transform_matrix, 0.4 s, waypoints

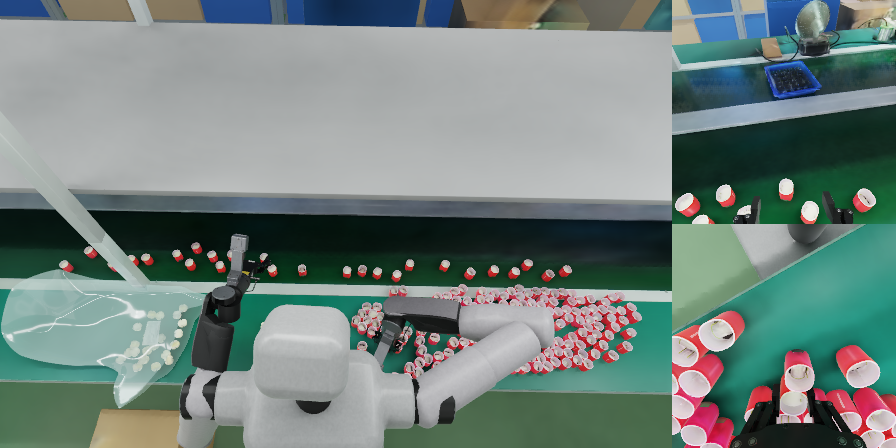R 229 -194 29, 0 0 -100, 47 88 0, 26. L 471 226 151, 83 -10 -55, -14 -99 -2, 70. Camera -153 -34 1297, 55 0 -83, 2 -100 1
right matrix: -0.881 0.473 -0.002 0.229 0.473 0.881 0.001 -0.194 0.002 0.000 -1.000 0.029; gripper: 0.026
left matrix: 0.542 -0.138 0.829 0.471 -0.092 -0.990 -0.105 0.226 0.835 -0.019 -0.549 0.151; gripper: 0.070

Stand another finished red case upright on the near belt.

right matrix: -0.881 0.472 -0.001 0.230 0.472 0.881 0.001 -0.194 0.002 0.001 -1.000 0.051; gripper: 0.017
